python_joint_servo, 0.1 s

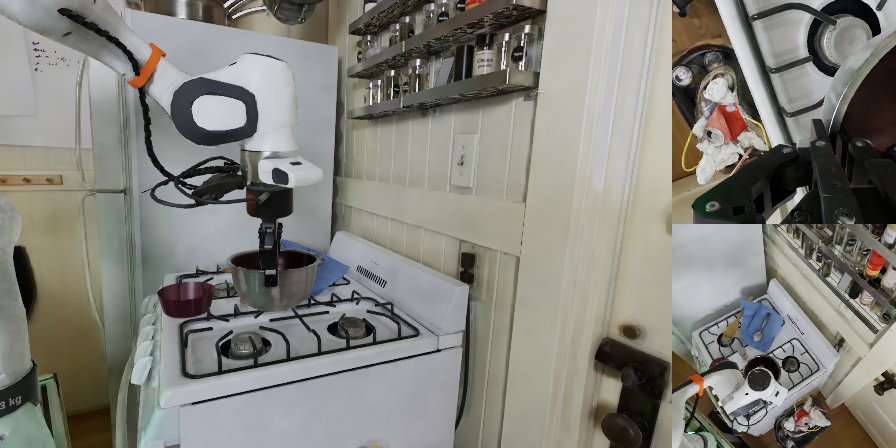R joints -6 -28 -13 -152 0 128 16, 380 -105 141, 8 10 -99, 56 82 13, 8. Camera 62 -640 340, 64 75 -16, 76 -65 4
arm.servo_j([-0.101, -0.482, -0.226, -2.658, 0.005, 2.237, 0.281])
arm.gripper.move(0.008)

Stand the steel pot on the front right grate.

arm.servo_j([-0.104, -0.641, -0.263, -2.795, 0.014, 2.249, 0.200])
arm.gripper.move(0.000)
